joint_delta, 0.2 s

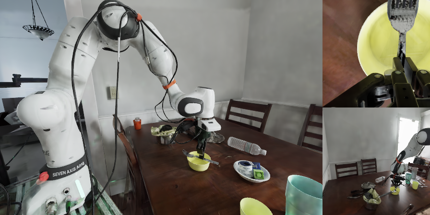R joints -22 27 -7 -123 10 149 41, 495 -274 68, 0 3 -100, 97 24 1, 10. Camera -48 -542 458, 69 69 -22, 70 -71 -4

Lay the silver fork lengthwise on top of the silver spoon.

R499496500496500499500490
